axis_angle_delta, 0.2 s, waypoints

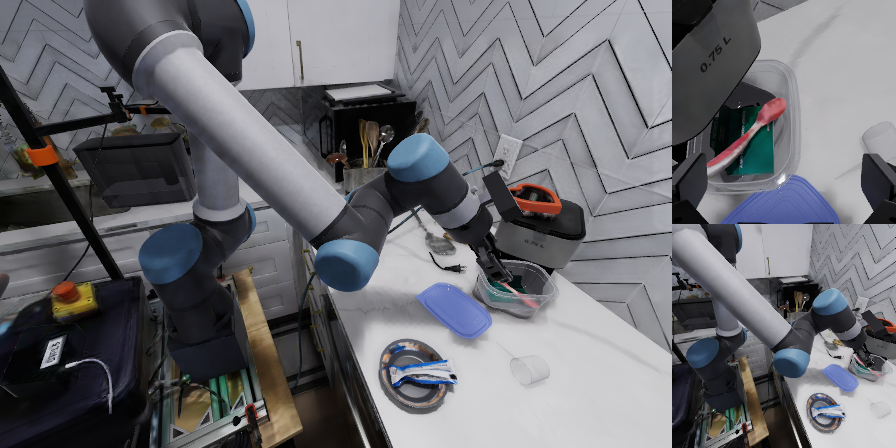R 597 -230 214, 65 -19 -73, -42 -90 -15, 85. Camera 184 -503 574, 25 78 -58, 95 -32 -2

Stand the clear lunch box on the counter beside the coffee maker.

position: 1.7 -1.6 -0.9; rotation: -0.35 -0.86 0.36 2.8
